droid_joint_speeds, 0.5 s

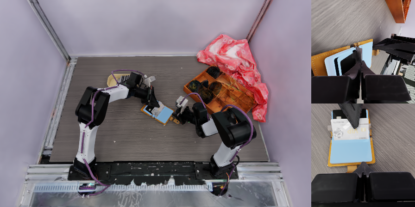R joints 18 98 20 52 -32 -15, 306 -117 19, 56 74 -38, 80 -60 0, 0. L joints -27 127 82 -10 49 -24, 356 -28 34, -1 -85 -53, -33 -50 80, 0. Camera -158 -29 966, 49 1 -87, -1 -100 -2

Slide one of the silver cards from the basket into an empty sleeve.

[0.00, 0.00, 0.00, 0.00, 0.00, 0.00, 1.00, -0.02, 0.00, -0.08, 0.16, 0.03, -0.11, 1.00]
